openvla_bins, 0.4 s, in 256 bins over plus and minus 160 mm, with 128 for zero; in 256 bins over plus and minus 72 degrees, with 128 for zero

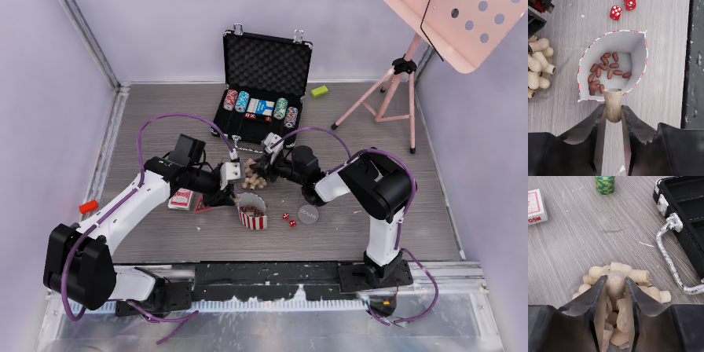R -30 -37 1007, -86 -32 39, 48 -77 42, 18. L -85 62 883, 77 28 57, 9 84 -53, 16. Camera 955, 0 -47 -88

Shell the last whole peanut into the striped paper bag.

128 132 135 128 128 128 42 122 130 125 127 116 129 36
